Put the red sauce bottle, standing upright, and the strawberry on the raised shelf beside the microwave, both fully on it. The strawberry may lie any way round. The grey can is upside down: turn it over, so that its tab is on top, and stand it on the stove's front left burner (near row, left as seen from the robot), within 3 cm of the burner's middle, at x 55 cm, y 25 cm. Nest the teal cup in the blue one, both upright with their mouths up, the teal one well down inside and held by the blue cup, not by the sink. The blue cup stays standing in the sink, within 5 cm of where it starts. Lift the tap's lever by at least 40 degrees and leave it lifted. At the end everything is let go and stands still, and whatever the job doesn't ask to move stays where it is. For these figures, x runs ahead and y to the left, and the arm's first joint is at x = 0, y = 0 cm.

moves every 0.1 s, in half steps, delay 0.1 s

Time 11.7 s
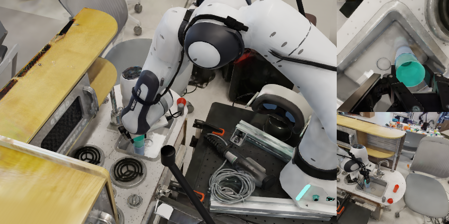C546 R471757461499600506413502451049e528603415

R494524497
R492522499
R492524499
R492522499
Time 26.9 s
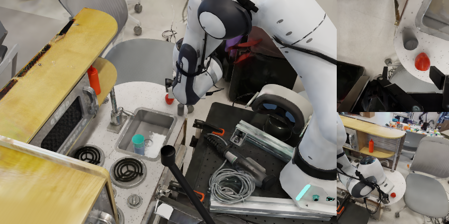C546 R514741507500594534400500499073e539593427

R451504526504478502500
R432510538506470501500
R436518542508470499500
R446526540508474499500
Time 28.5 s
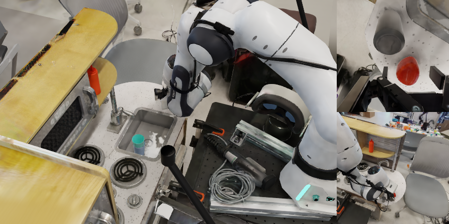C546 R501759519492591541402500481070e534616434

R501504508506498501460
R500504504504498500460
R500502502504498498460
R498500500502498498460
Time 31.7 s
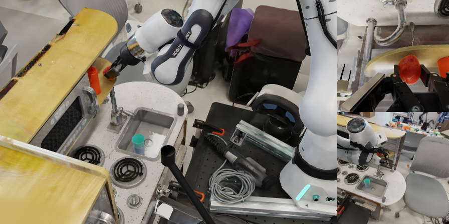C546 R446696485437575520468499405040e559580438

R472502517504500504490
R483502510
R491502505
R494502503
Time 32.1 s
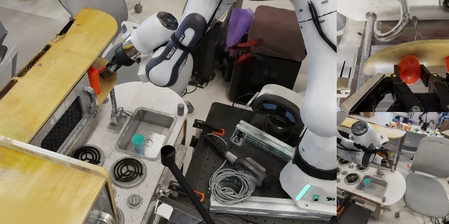C546 R442696487436574521468499405040e557583439

hold
hold
hold
hold
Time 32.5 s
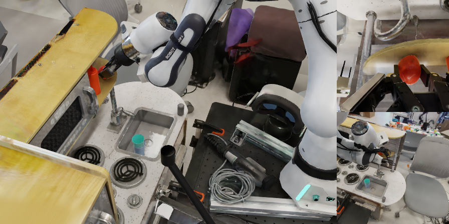C546 R442696487436574521468500405040e556584438

hold
hold
hold
R502500500500498500522
R504498500500498500522
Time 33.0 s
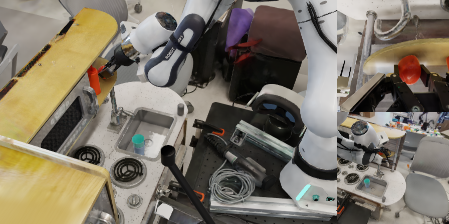C546 R442696487436574522468500405040e556584438

R504498500500500500522
R504496500500500500515
R510482499502500502506
R516472496
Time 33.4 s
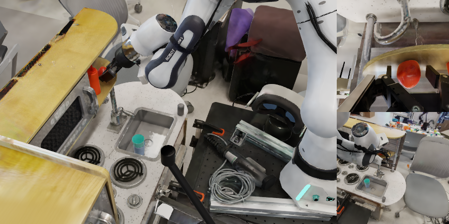C546 R443699487437575521469500405062e556584439

R543462485500500498500
R569456474497500494500
R601466466494498485500
R622476462493498477500
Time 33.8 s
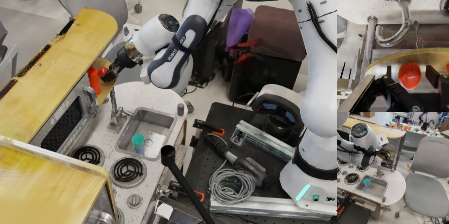C546 R446699487437575521468500405062e557583439

R619522470491496471500
R606560480490496469500
R574604493493494475489
R545634509494494481489
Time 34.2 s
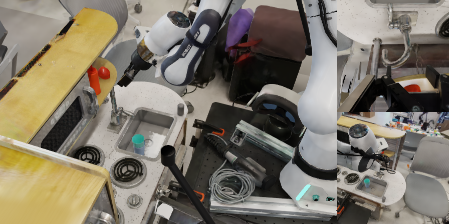C546 R461705485447583517469500405061e563580440

R523658522496492486482
R506672532499492490491
R490660535500492496493
R482644536502494500500
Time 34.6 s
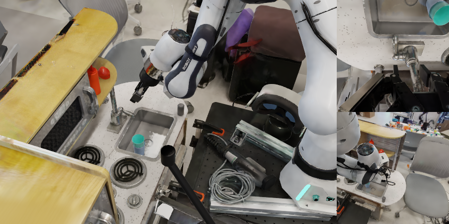C546 R468729487456589513472500404042e559592446

R478602533502496504500
R477568529502496504500
R476526523503498506500
R478498519505498505500
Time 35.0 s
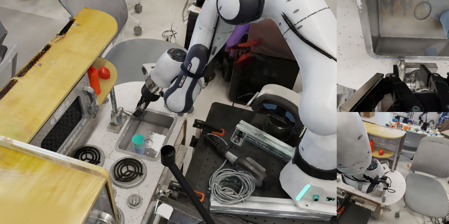C546 R468750489457590511474499404042e554608452

R482480514503498506500
R485474510
R487474508
R491476505
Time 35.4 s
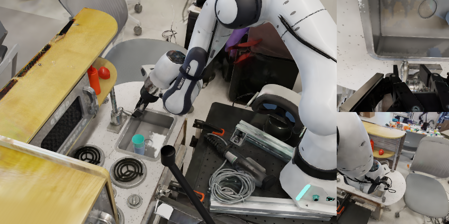C546 R467750491456589512474500403042e554611453

R492480503
R496482500
R500486500
R502488498
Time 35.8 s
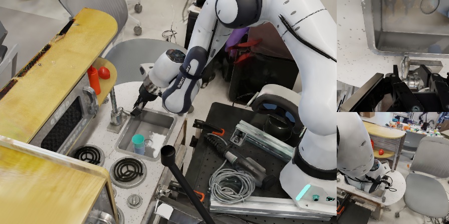C546 R465749492455588512475501403042e554611453

R504492498
R505496495
R505498493
R505500493
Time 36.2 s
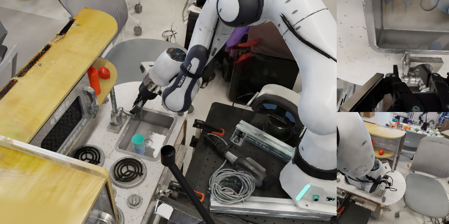C546 R465748492454588512474500403042e555610453

R505500495
R504500498
hold
hold
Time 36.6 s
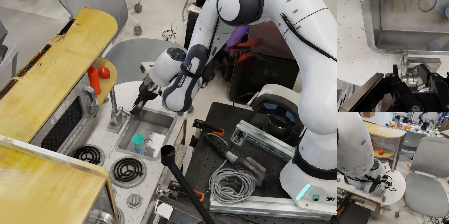C546 R466747491454588512474500403042e555610453

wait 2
R498508502
R494516503
R485534506
R475550509
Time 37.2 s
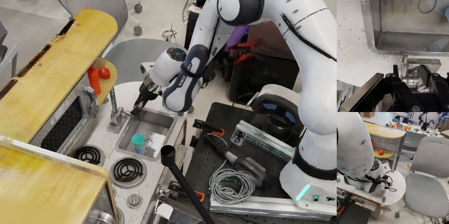C546 R466748491455588512474500403042e555610453

R467560512
R459566513
R461558513
R465546510
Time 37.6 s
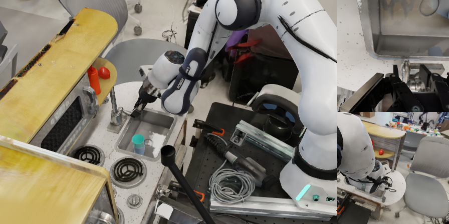C546 R465753491456589511474499403042e554614454

R471532509
R477524509
R479520509
R481518508
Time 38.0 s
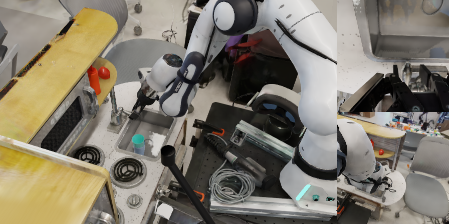C546 R463755492455589511474499403042e553617454

R483520506504500502460
R484518504504500502460
R488514503502500500460
R495508507502500500471
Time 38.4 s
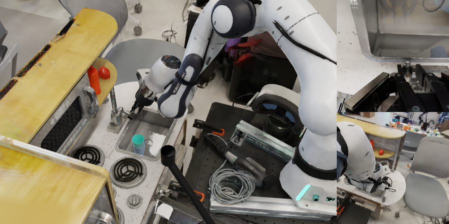C546 R462757492455589512474499404025e552619454

R496504500502498500480
R496504500502498500480
R498500500502498500480
R498496500
R500486498502498498490
R504476498500498496490
R504464498499498494490
R506450497499498492490
R506440497499498490490
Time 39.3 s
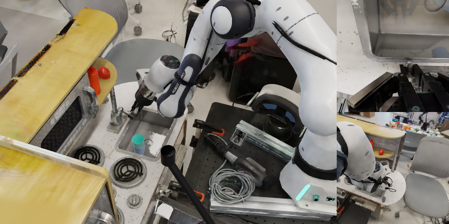C546 R462757493457589511474500404021e552619453

R504428498499498492490
R498420498499498494490
R494412501500500496490
R484408504500500498490
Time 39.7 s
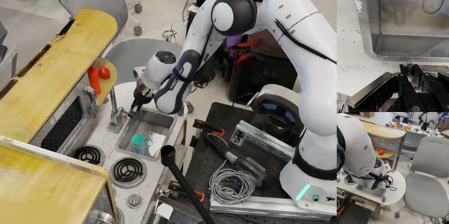C546 R462755493461592510474500403021e552616453

R477408507500500498490
R471412509
R465418510
R467424510503500508490
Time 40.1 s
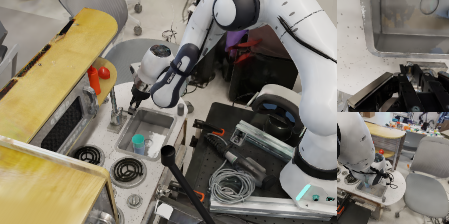C546 R462751493466594509474500403021e552612452

R467430510503500510490
R467434510503500512490
R467436510503500512490
R469436510503500512490
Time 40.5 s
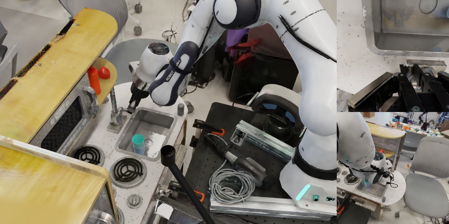C546 R462750493467594509475500403021e552611451

R469438510503500512490
R469438510503500512490
R469438510503500512490
R469438510503500512490
R469438510503500512490
R469432510503500512490
R469426510503500512490
R469422510503500512490
R469416510503500512490
R469418510503500510490
R473424509503502510490
R477434507503502510490
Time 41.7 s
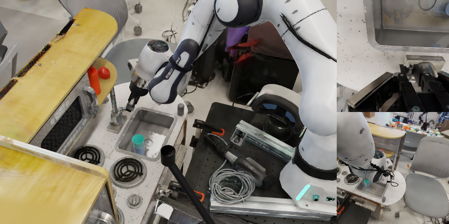C546 R461747493466594509475500403021e552609451

R483444506503502508490
R485448506501500508490
R487450506501500508490
R490454503501500508490
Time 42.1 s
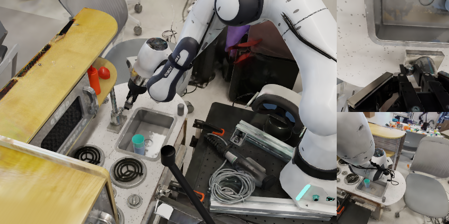C546 R459744494465593509474500403021e553608451

R500466500
R508474499
R508474499
R508474499
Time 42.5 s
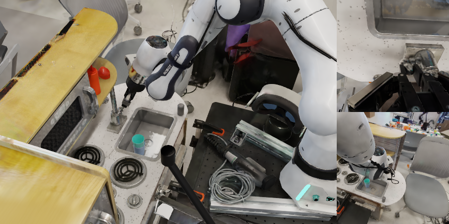C546 R457742494463592510474500403021e553608451

R510476499
R510476499
R506488499500500500515
R502500500500500500515
R502500500500500500515
R510510499500500498507
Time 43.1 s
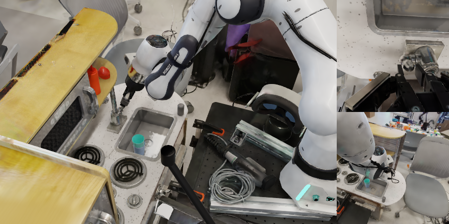C546 R455740494461592511474500403032e553608451

R527516493
R539518487497500494500
R562504479497504494500
R584490474497510492500
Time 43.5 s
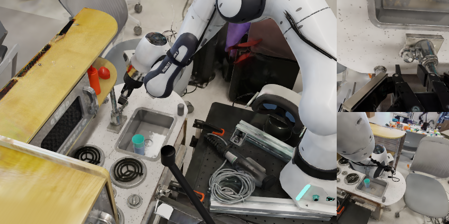C546 R454738495460591511474500403035e553605450

R602484474495532491500
R612480475493554491500
R608486479491582489500
R598492480491602489500
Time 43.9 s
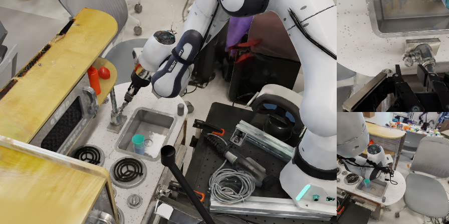C546 R463734494462591516459498409035e552598445

R589496486491616489500
R583498488491622491500
R584502494491624491500
R589506502491626489500
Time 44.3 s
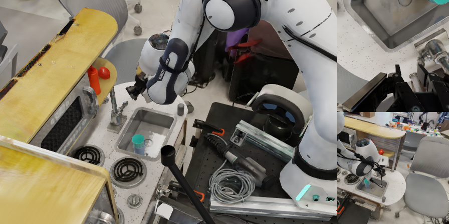C546 R472731493477593529416496446035e540590425

R591508507493626489505
R592508511495624489505
R595520517506618485512
R598532525516612480508
